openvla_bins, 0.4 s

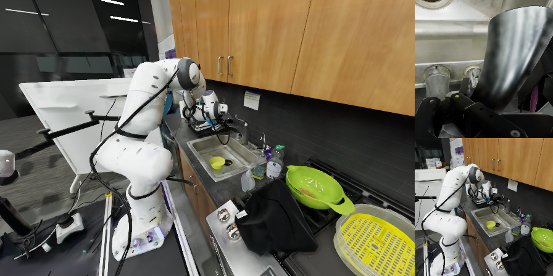R 116 -97 1148, 33 53 78, -55 -56 62, 88. Camera 760, -4 -88 -47

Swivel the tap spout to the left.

128 128 128 128 128 127 254
